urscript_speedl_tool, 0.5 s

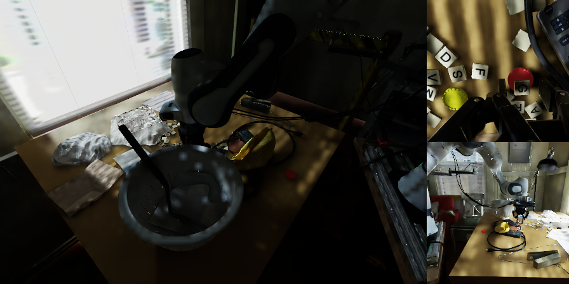R -55 509 510, 1 100 0, 68 0 -74, 43. Camera 530, 1 65 76, 100 -1 0

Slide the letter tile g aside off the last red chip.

speedl(in_tool([0.000, 0.001, 0.000, 0.00, 0.00, 0.00]), a=5)
rq_move(254)
